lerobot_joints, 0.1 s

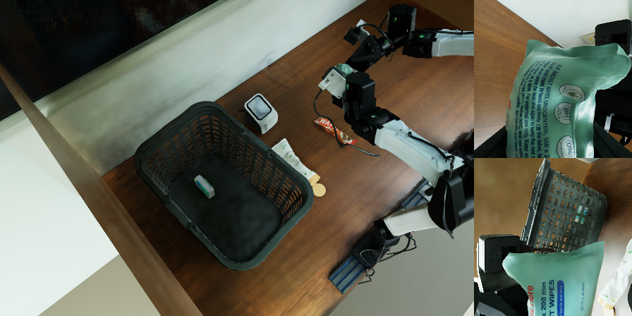R joints 15 106 80 8 -61 56, 430 29 288, 21 97 -15, 27 -20 -94, 100. L joints -15 82 60 -2 34 -53, 393 55 271, 59 -73 -34, -10 -49 87, 53. Camera 121 720 1011, 35 -28 -89, -64 -77 -1
{"right_j1.pos": 15.3, "right_j2.pos": 105.8, "right_j3.pos": 79.7, "right_j4.pos": 7.7, "right_j5.pos": -60.6, "right_j6.pos": 56.5, "right_grip.pos": 99, "left_j1.pos": -14.7, "left_j2.pos": 82.0, "left_j3.pos": 60.2, "left_j4.pos": -2.2, "left_j5.pos": 34.3, "left_j6.pos": -52.8, "left_grip.pos": 53}

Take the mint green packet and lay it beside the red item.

{"right_j1.pos": 16.9, "right_j2.pos": 106.9, "right_j3.pos": 80.5, "right_j4.pos": 9.7, "right_j5.pos": -57.9, "right_j6.pos": 58.9, "right_grip.pos": 100, "left_j1.pos": -14.7, "left_j2.pos": 82.0, "left_j3.pos": 60.2, "left_j4.pos": -2.2, "left_j5.pos": 34.3, "left_j6.pos": -52.8, "left_grip.pos": 46}
